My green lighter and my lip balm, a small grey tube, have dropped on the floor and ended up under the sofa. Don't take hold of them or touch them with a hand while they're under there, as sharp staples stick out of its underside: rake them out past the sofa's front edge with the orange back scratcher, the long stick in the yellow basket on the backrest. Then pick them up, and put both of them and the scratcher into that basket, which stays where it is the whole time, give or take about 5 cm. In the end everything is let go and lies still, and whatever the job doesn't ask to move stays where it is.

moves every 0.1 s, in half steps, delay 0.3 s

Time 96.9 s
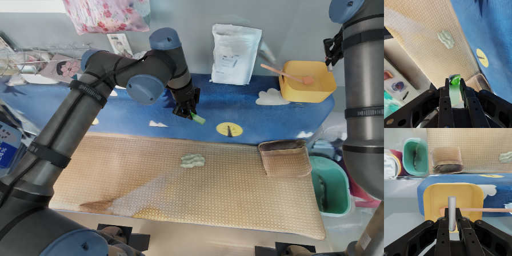C560 R620634391500600499400500509014 L492653350517598492557497582021

R508632511
R508634500
R509624492
R507600485
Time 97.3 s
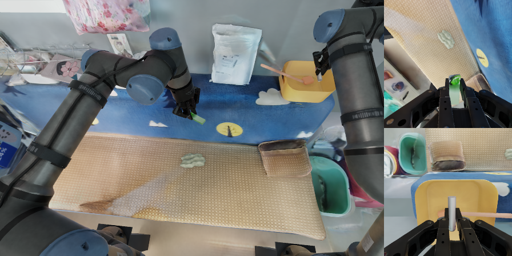C560 R621652395500600499400500510014 L492653350517598492557497582021

R506564486
R502526493
hold
R500494500
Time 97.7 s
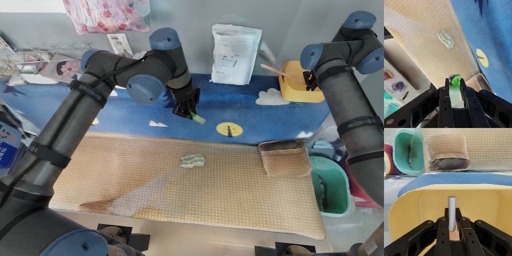C560 R623675393500600499400500510014 L492653350517598492557497582021

R500494500
R500494500
hold
hold
R500498500501500499538
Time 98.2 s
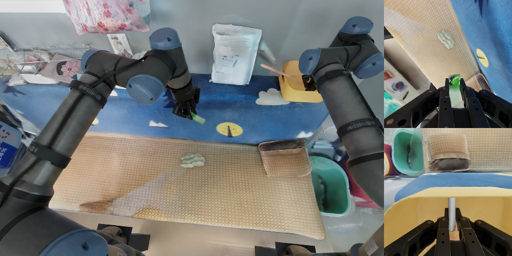C560 R623676393500600499400500510014 L492653350517598492557497582021

R500498500501500499538
R500498500500500500538
R500498500500500500528
R500484500500500500516
